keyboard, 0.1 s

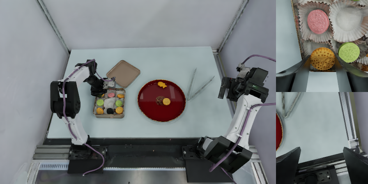R 427 738 397, 15 82 55, 96 0 -27, 85. L -262 905 531, 35 94 -1, -3 1 -100, 47. Camera 967, -3 86 51, 100 3 0

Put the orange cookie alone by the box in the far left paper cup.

L> x11
